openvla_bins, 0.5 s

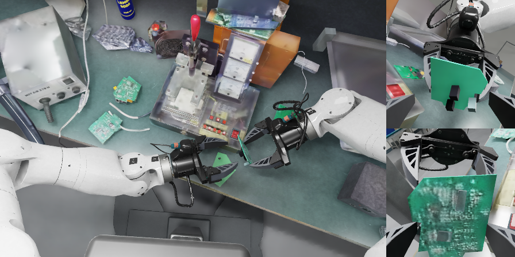R 161 72 787, -82 45 35, -17 -78 60, 70. L 98 70 771, 97 -20 15, 25 64 -73, 89. Camera 884, 0 -29 -96

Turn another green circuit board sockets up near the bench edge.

107 122 114 93 104 173 158 132 115 112 147 183 120 254
